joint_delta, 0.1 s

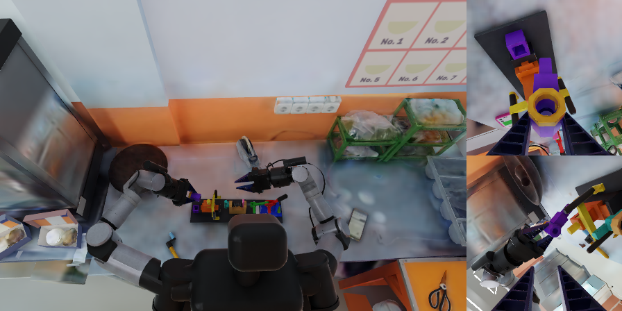R joints -45 -40 16 -89 -108 71 -28, 417 -2 235, 9 93 -37, -54 -26 -80, 29. L joints -58 81 -49 -97 115 65 -6, 399 201 159, 10 -50 -86, 94 -24 25, 34. Camera -100 49 1320, 53 -3 -85, -5 -100 1

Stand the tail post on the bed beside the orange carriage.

R500500500500500500500501 L477483478535505545419466
